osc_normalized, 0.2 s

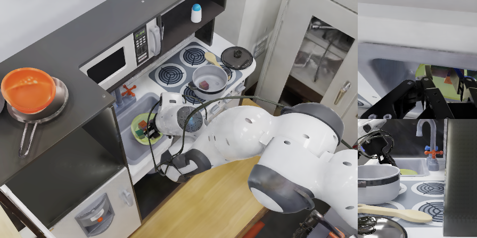R 789 5 -30, 58 -11 -81, -2 99 -14, 32. Camera 226 446 1031, 40 -40 -82, -71 -71 0

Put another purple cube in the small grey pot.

[0.014, 0.000, -0.008, 0.040, 0.002, 0.002, 0.29]
